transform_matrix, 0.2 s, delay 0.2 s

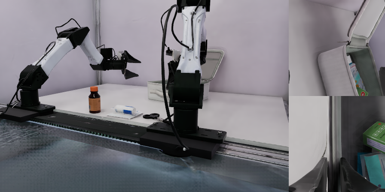R 409 -96 82, 14 85 -50, 98 -18 -3, 8. L 622 192 134, 71 -71 -1, -35 -37 86, 85. Camera -570 -490 237, 87 46 -19, 47 -88 0
right matrix: 0.111 0.984 0.139 0.409 0.491 -0.176 0.853 -0.096 0.864 -0.027 -0.502 0.082; gripper: 0.008
left matrix: 0.613 -0.350 0.708 0.622 0.605 -0.367 -0.706 0.192 0.507 0.862 -0.013 0.134; gripper: 0.085

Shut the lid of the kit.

right matrix: 0.015 0.999 -0.044 0.392 0.514 0.030 0.857 -0.059 0.858 -0.036 -0.513 0.081; gripper: 0.000
left matrix: 0.613 -0.351 0.708 0.622 0.605 -0.367 -0.706 0.192 0.508 0.861 -0.013 0.134; gripper: 0.086
